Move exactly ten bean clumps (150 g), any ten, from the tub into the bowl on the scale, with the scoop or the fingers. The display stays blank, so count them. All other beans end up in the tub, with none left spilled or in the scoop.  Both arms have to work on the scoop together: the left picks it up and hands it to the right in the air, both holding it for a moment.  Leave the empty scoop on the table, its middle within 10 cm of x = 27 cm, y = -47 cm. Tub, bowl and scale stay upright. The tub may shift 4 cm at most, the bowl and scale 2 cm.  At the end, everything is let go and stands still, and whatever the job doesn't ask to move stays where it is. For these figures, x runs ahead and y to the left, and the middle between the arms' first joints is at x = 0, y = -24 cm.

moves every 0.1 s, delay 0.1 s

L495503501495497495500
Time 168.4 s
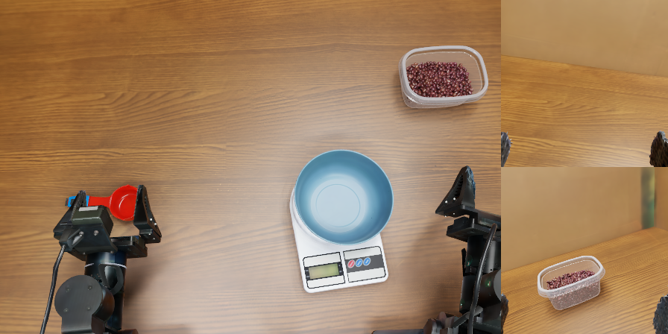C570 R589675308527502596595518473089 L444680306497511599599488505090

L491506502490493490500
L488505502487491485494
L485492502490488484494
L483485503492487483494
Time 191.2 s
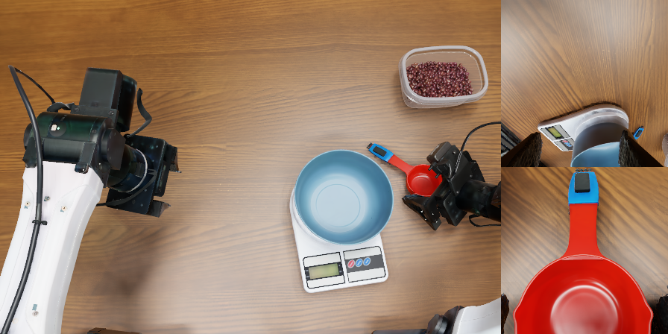C570 R576723321448572546568502573088 L466677306529595509521484596048

R497493503503500502500
R497494503503500502500
R500480500503500501500
R504465498503500501500
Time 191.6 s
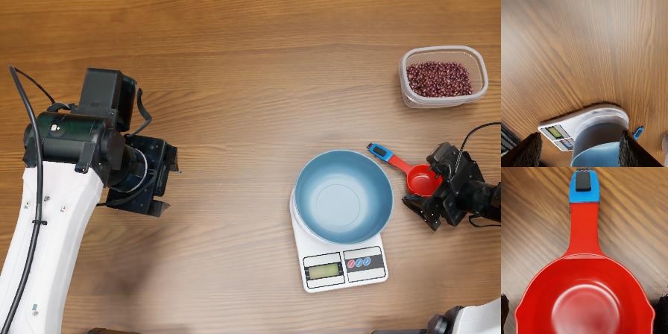C570 R576723321448572546568503574088 L466677306529595509521484596048

R509456504502502499500
R514453516504503497500
R515458531500508494500
R514465539495513492500
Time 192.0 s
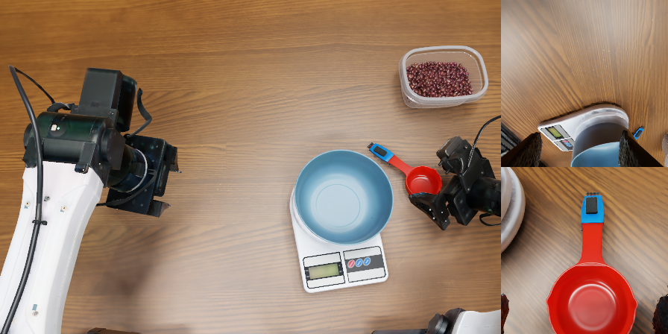C570 R577710321448573545570505571088 L466677306529595509521484596048

R512471543490518492500
R512474542488521492500
R514479543486523492500
R515485543485524492500
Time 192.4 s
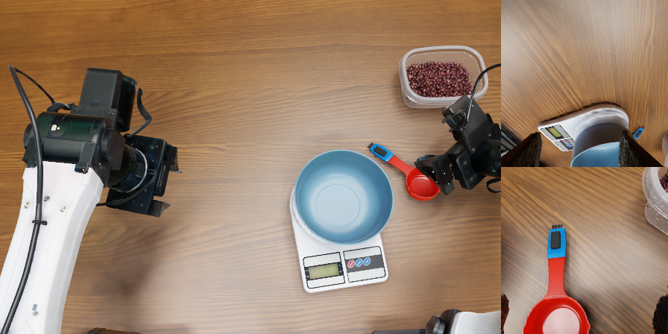C570 R578701334460580544579506561088 L466677306529595509521484596048

R515491544484525492493
R515493544485525491493
R515496545486526490479
R515498545486526490483
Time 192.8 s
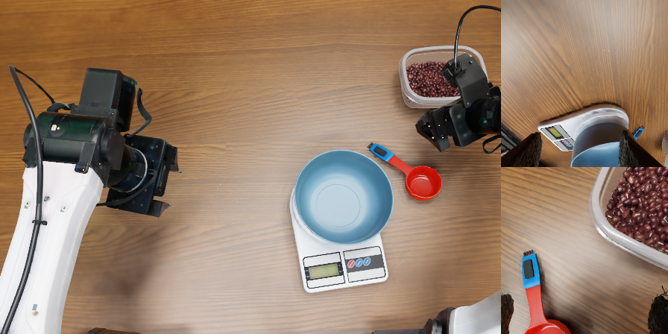C570 R580699347474590536590509542073 L466677306529595509521484596048

R515501543487525490476
R515503540489522490483
R514503533491519491492
R512501523496514493500
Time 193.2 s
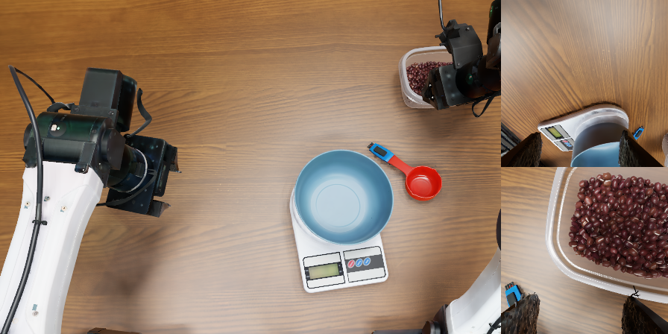C570 R582700358487596524597508522049 L466677306529595509521484596048

R510500520497511494483
R508500518497510494483
R506501521497509494492
R505503517497508495500
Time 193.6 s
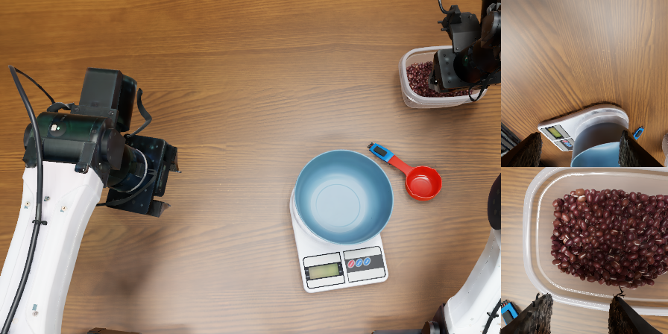C570 R583700363492597521599506513032 L466677306529595509521484596048

R506502516498507495500
R506501515498506495500
R506501515498506495500
R505502515498505495500
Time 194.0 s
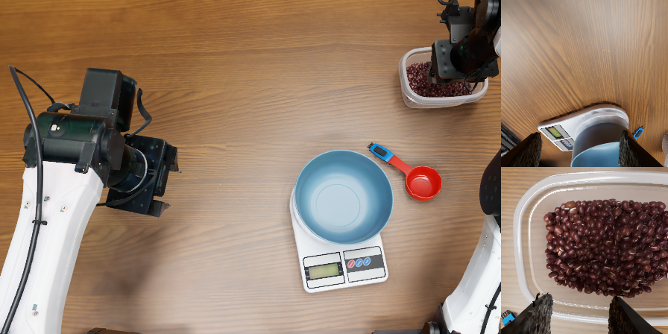C570 R584701366495598518600504507032 L466677306529595509521484596048

R504502512499504496500
R504501509500503496500
R504500506500502496500
R503500506500501497500
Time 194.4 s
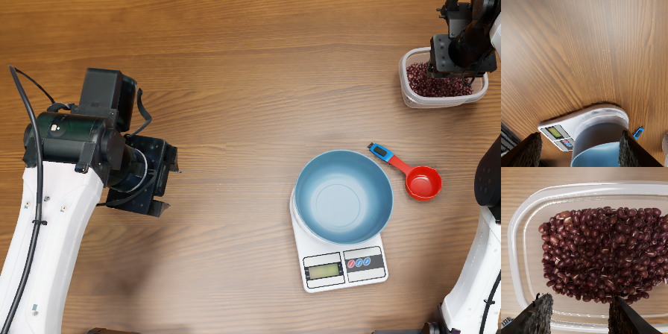C570 R584701368496599516600503504032 L466677306529595509521484596048

R503501506500501497500
R503502505500501497500
R502502503
R502500502
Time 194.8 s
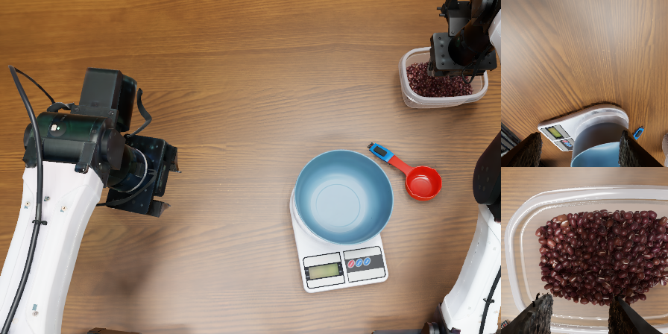C570 R585702369498599516600501504032 L466677306529595509521484596048

R501499502
hold
hold
hold
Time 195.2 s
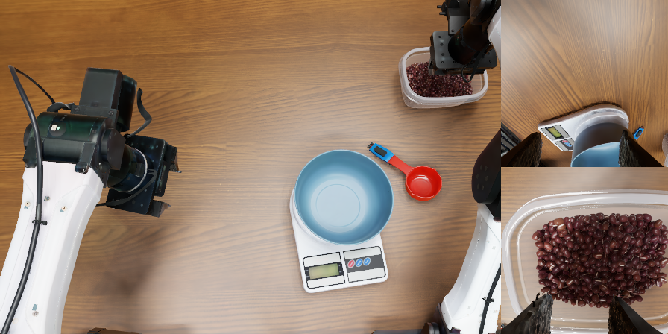C570 R585701369499599516600500503032 L466677306529595509521484596048

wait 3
R507499499
R513498499501499500500
R517498499
R515498499
R515497499
R513497499
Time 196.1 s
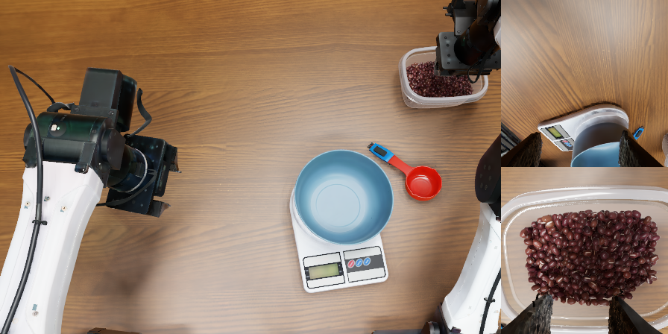C570 R588701369500599516600500503032 L466677306529595509521484596048

R513497499501497500500
R514498498
R514498498
R513498499
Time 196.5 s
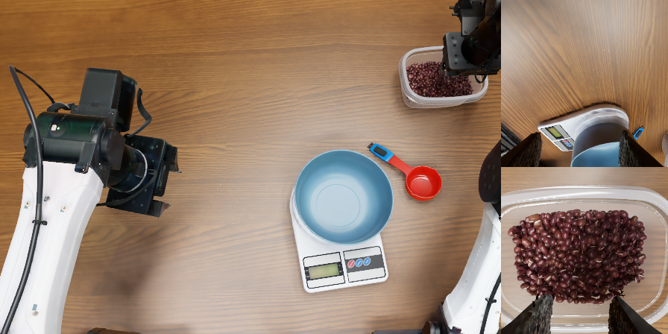C570 R591701368500599517600499504032 L466677306529595509521484596048

R510498499
R507499499
R505499499
R504500499
